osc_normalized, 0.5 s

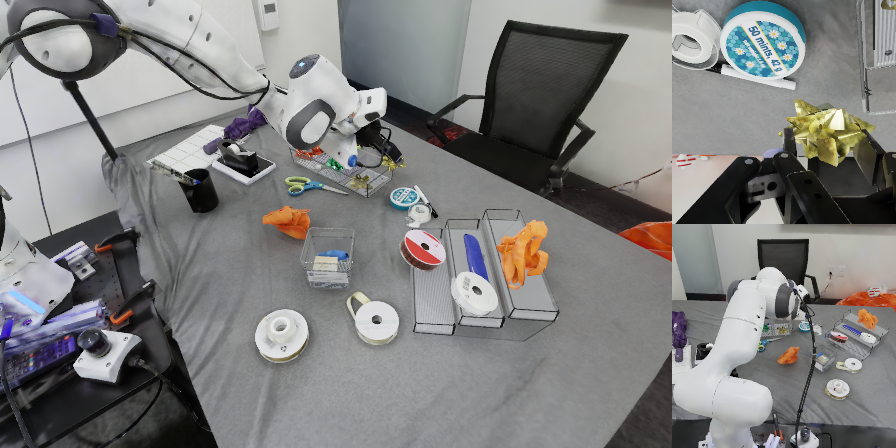R 839 -167 113, 59 -14 -80, 14 99 -7, 47. Camera 301 -730 599, 38 63 -68, 81 -58 -8

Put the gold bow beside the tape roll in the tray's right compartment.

[-0.036, 0.368, 0.005, 0.009, 0.067, 0.288, -0.05]
